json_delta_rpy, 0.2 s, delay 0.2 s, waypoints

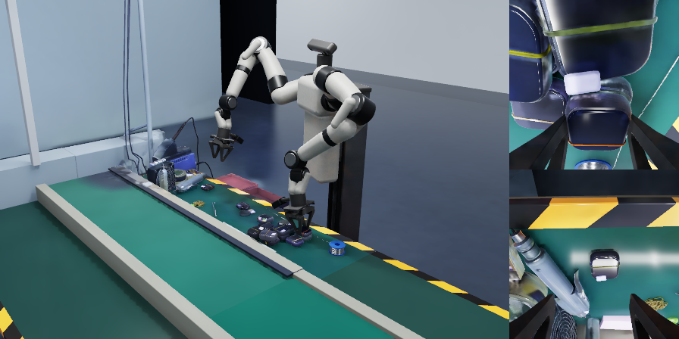R 339 -285 125, 25 9 -96, -36 93 0, 56. L 207 317 37, -10 18 -98, -87 -50 0, 44. Camera 900 1768 842, -31 -89 -34, -94 33 0

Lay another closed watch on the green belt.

{"right": {"position": {"x": -14.6, "y": -11.4, "z": 34.0}, "rotation": {"roll": -0.4, "pitch": 0.8, "yaw": 2.0}, "grip": 0.63}, "left": {"position": {"x": 0.0, "y": -0.3, "z": 13.3}, "rotation": {"roll": -0.3, "pitch": -0.2, "yaw": 0.3}, "grip": 0.00}}
